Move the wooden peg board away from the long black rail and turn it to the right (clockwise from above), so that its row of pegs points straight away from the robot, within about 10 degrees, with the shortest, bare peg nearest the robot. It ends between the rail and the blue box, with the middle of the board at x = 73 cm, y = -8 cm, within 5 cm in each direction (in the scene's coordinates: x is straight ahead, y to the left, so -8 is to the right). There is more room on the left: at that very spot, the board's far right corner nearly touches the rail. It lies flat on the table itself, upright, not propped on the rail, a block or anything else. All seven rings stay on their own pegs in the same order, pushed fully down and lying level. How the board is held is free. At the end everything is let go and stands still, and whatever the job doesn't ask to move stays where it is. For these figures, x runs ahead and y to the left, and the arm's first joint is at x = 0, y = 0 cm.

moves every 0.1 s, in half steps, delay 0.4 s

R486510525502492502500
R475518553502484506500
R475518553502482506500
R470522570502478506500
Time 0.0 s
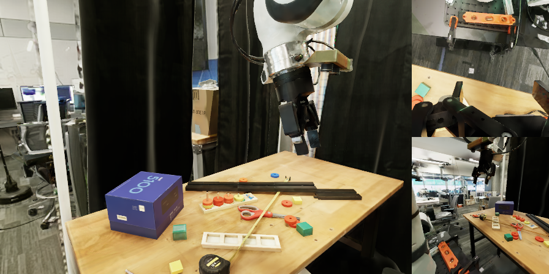C514 R557542373522594474439493421081e625462307

R465522582504474506500
R458524594506470506500
R469516574504478504500
R467518576504476504500
R465520582504474504500
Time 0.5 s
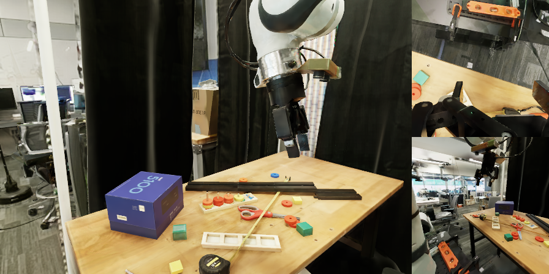C514 R554546379520595476445491417081e622461311

R458524594506470506500
R467518574504476504500
R467522576504476504500
R465524582504474504500
R460528592506470506500
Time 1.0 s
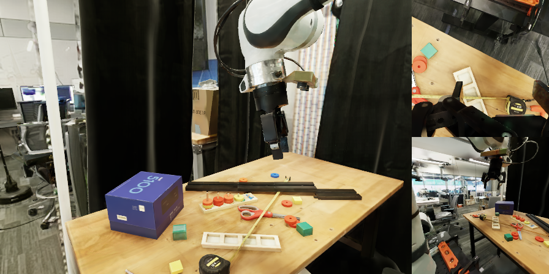C514 R547551392518597481459490409081e614461319

R469520574506476504500
R467524576506476504500
R465526580506474504500
R460530592506470506500
R471522574504476504500
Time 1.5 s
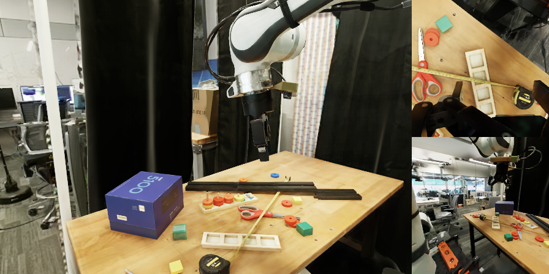C514 R541556403516597485471490405081e607462326

R469528578504476504500
R467532582506474506500
R460536590505470508500
R471526572504478506500
R469530574504478506500
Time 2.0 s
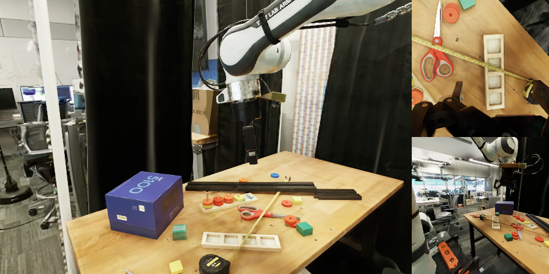C514 R536562414514598489484491402081e600464333

R465534578503476508500
R458540588503472510500
R468532568501478508500
R464536570501478508500
R457540571501476510500
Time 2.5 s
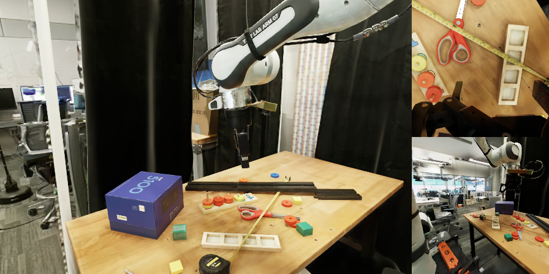C514 R530568425512599493499493400081e594468340

R451544579501472512500
R460534564499478512500
R460540566499478512500
R458546569501476512500
R453548571501474514500
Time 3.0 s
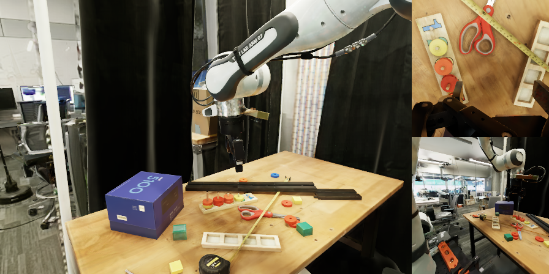C514 R526575437510599497513496401081e588473348

R460540560501478512500
R463538554499484510500
R467532548499488508500
R467528544499490508500
R469524540499490508500
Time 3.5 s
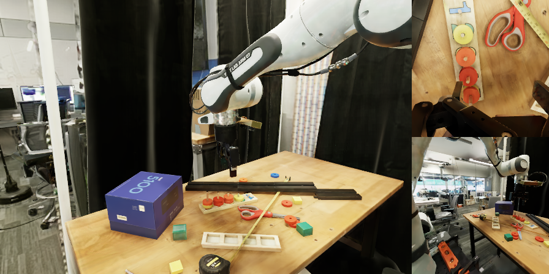C514 R521584447506600499527498404081e583479355

R472520534499492508500
R474516530499494508500
R476514529499494508500
R478512527499494508500
R478512525499494508500
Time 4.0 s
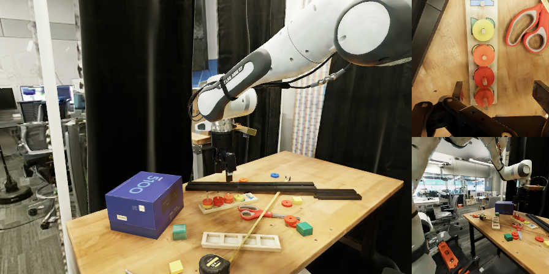C514 R518590453504600500533498406081e580485361

R478512525499494508500
R481508521499496508500
R483504517499496508500
R485500513499498508500
R487498511500498506500
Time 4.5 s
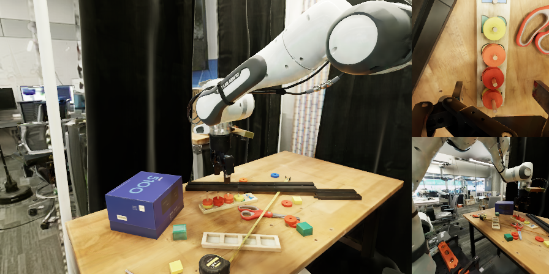C514 R516593457503600500536499407081e578488364

R487496509500498506500
R487496509498498506500
R490498507498498506500
R494500506
R498502504
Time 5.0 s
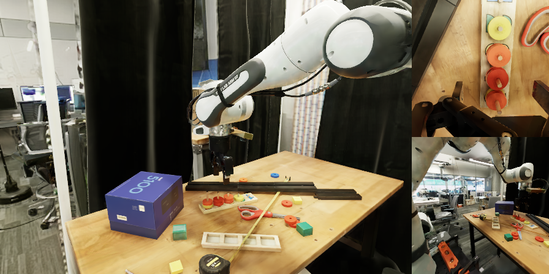C514 R515594458503600500536499407081e578490365

hold
hold
R498498496
R500498496
R502498496
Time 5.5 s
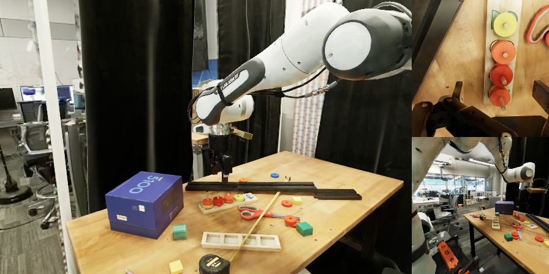C514 R514594459500600500537500407081e578491366

R504498496
R504498496
R504498496
R504498496
R504498496
R502498498
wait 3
R514524493
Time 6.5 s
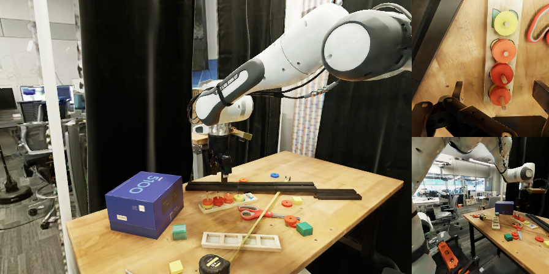C514 R513594459500600499537500407081e578491366

R527550486502504500500
R535572482
R531564486
R521560489
R510552495
R504550498
R502548502
R500544504
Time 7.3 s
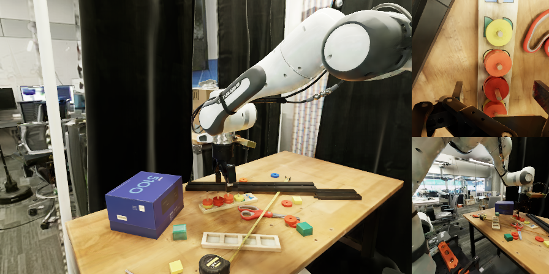C514 R518602457501600498536498407081e578491366

R498538504
R498534506
R498530506
R498530504
R498530504
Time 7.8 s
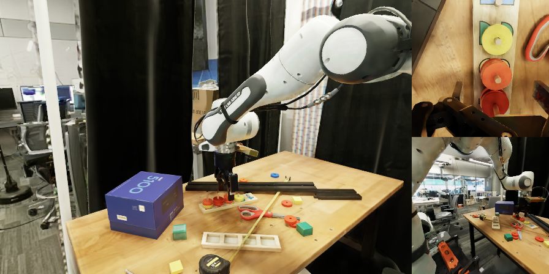C514 R519609455501600498536498407081e578492367

R498526504
R496520504
R496514506
R496512506
R496510506
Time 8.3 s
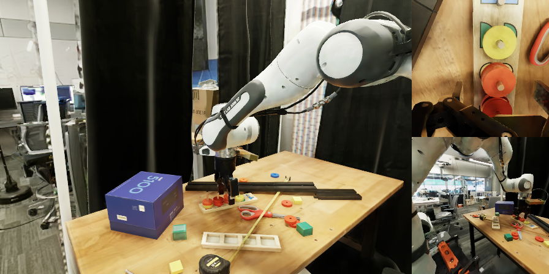C514 R519613455502600498535498407081e577494368

R496510506
R498510502
R498508500
R498504498
hold
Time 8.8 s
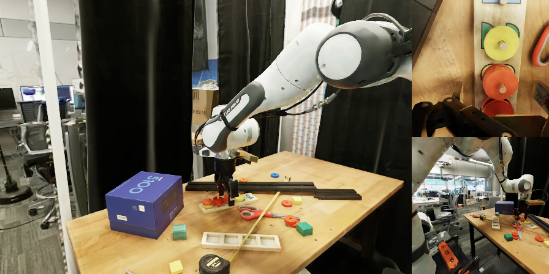C514 R519614456501600499535499406081e577494368

hold
hold
hold
hold
R500498500500500500460
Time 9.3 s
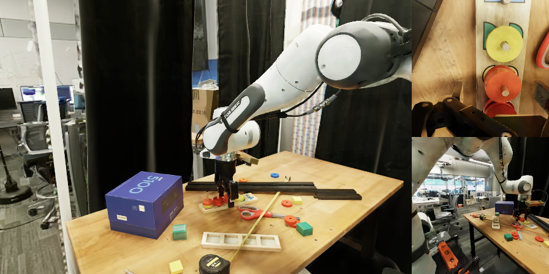C514 R519615456500600500535500406081e577494368

R500498500500500500460
R500498500500500500460
R500498500500500500460
R500498500500500500460
R500498500500500500460
R502498500498500500460
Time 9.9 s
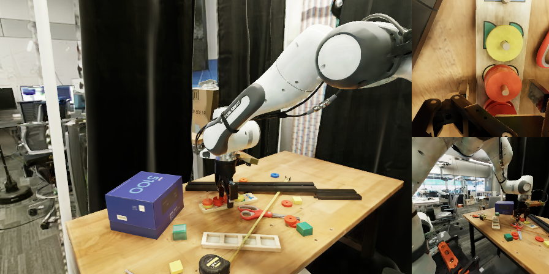C514 R519615456500600500536500407065e577494368

R502498500498500500460
R500498500500500500460
hold
hold
hold
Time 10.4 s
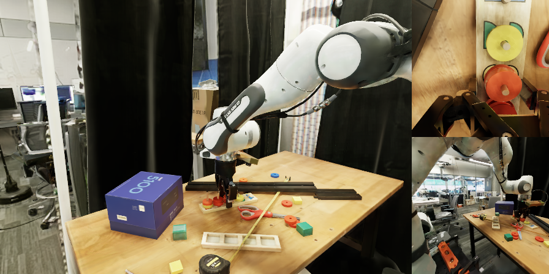C514 R519615456500600500536500407051e577494368

hold
R500484500
R500470500
R500448500
R502432498
R504442496
R506460494
R506480494
R508494495
R508498495
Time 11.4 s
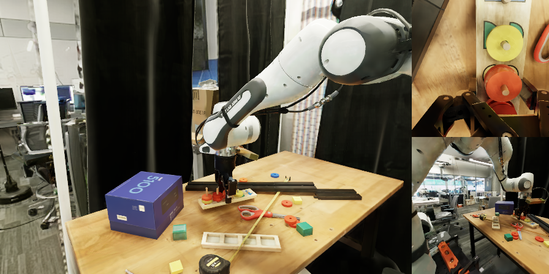C514 R518610457499600501536501407051e578492367

R508498495
R506498496
R504498498
R504496500
R504496502
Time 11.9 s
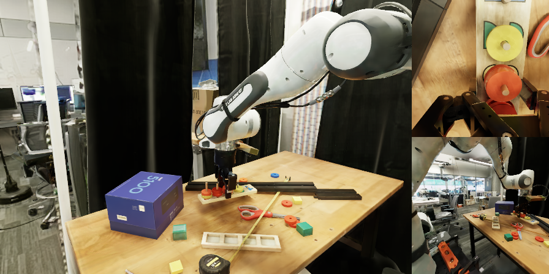C514 R518606456499600501536501407051e579490366

R502496502
R502498502
hold
hold
hold
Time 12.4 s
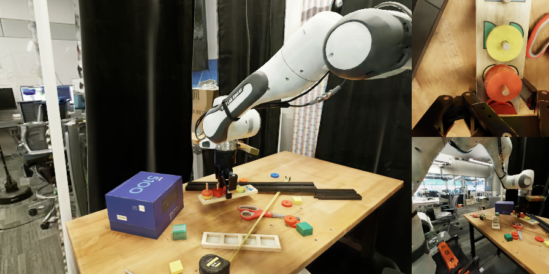C514 R519606456499600500536500407051e579490366

R494500504500516498490
R484498503500530498490
R476498504500542498490
R468500506500548498490
R462502506500552500490
R457508507500554500490
R455512509500554502490
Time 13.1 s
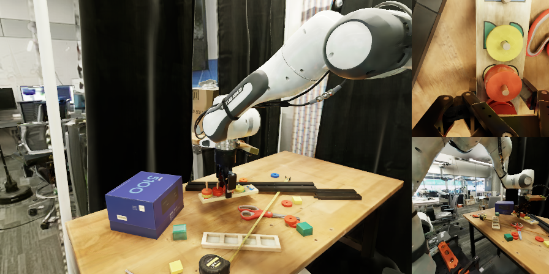C514 R519606456500600500529500404051e579490366

R455514509498554502490
R455516509498554502490
R455516511498554502490
R455516511500556504490
R455516509500556504490
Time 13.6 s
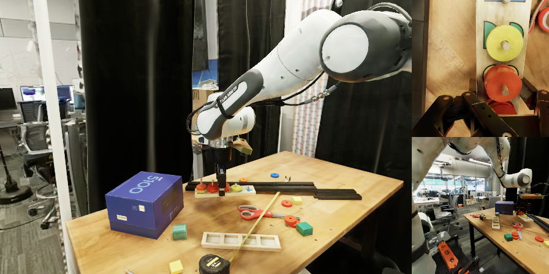C514 R514604456501600501499501400051e576491365

R455516509500556504490
R455516509498554502490
R457518509498554502490
R457518509498554502490
R457520509500554502490
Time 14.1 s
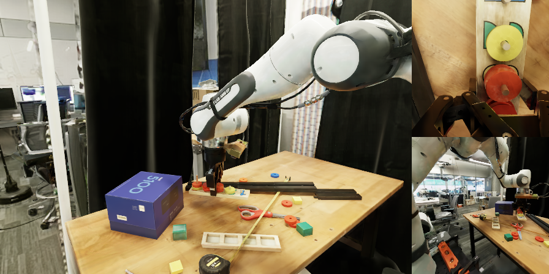C514 R510604457501600501467501406051e573494365

R457520507500554502490
R466532506500540502490
R472542504498526502490
R480550505498514504490
R482550507500508504490
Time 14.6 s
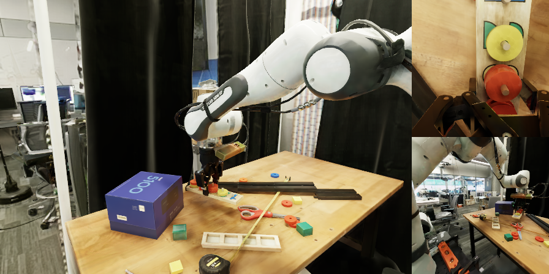C514 R505604457501600500438501421051e569497365

R483544509500506504490
R479538513502506504490
R479536513502506506490
R479536513504506506490
R479536513504504506490
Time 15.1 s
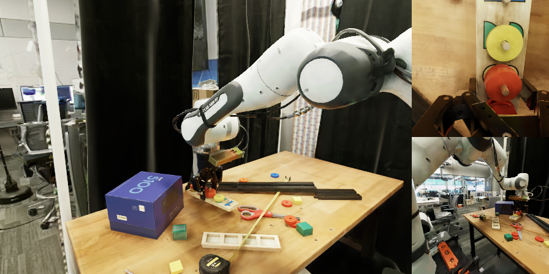C514 R504609456502600499430501429051e567500365

R479532513504504506490
R479526511502504506490
R479520511502504506490
R479518511502504506490
R479516511502504506490
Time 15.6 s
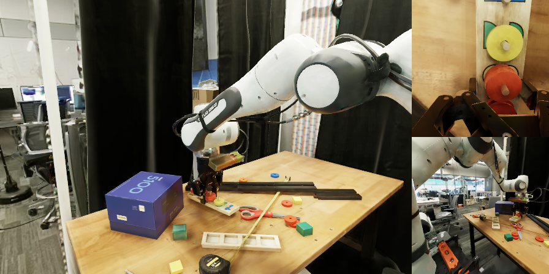C514 R504613457503600499429501429051e566502366

R479516509502504506490
R483516509502504504490
R490512507
R494508506
R498502502
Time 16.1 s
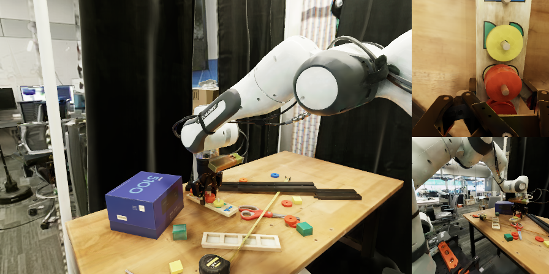C514 R503614457502600499429501430051e566503366

hold
hold
hold
hold
hold
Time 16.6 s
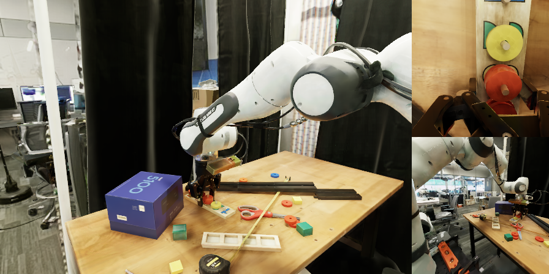C514 R501615458500600500428500431051e565505367

hold
R502500498500500500530
R502500498500500500530
R502500498500500500530
R502500498500500500523
R502500498500500500515
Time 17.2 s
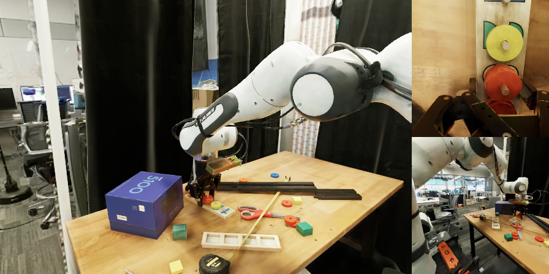C514 R501616458500600500428500431051e565505367

R502500498500500500507
hold
hold
hold
hold
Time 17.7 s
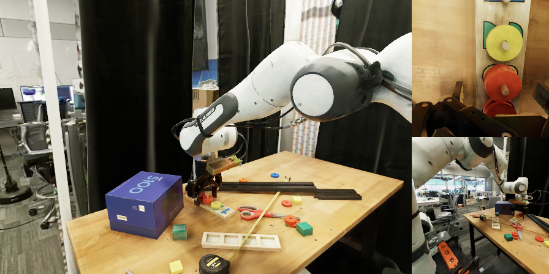C514 R501616458500600500428500431081e565505367

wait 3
R500448498
R500400498
R509356491
R519330477
R523370477
R525424478496498494500
R523476483497498492500
R521504487499498492500
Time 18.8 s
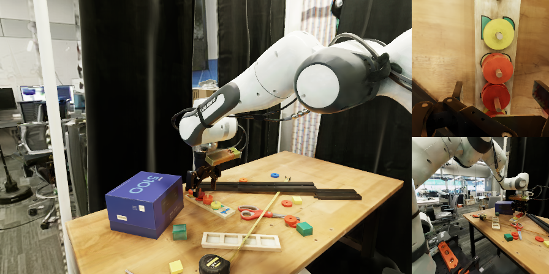C514 R500604459498600501428500431081e567501365

R519510491499498492500
R516504495501498492500
R510498499500498494500
R506494498
R502494498
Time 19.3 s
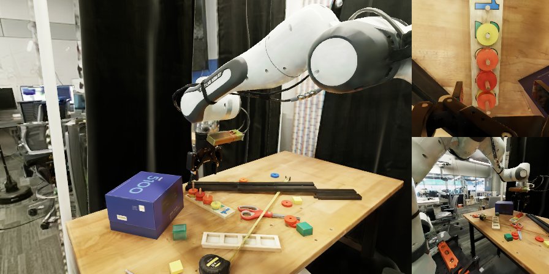C514 R501592456498600500427498431081e570493362

R500494498
R498494500
R498496500
hold
hold
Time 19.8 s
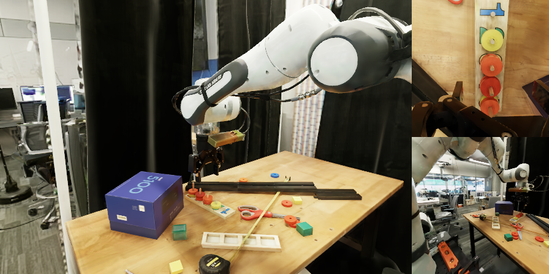C514 R503592456500600500428501431081e570493362

hold
hold
hold
hold
hold
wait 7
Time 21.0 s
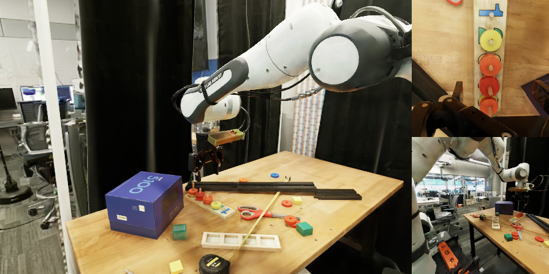C514 R503591456500600500428500431081e570493361

hold
hold
hold
hold
hold
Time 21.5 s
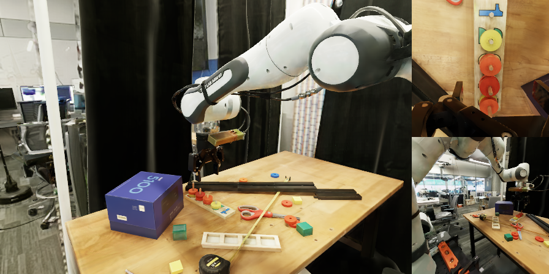C514 R503591456500600500428500431081e570493362

hold
hold
hold
hold
hold
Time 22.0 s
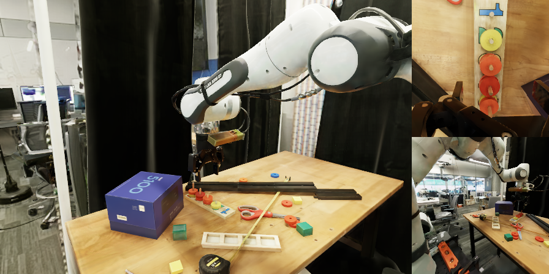C514 R503592456500600500428500431081e570493362

done
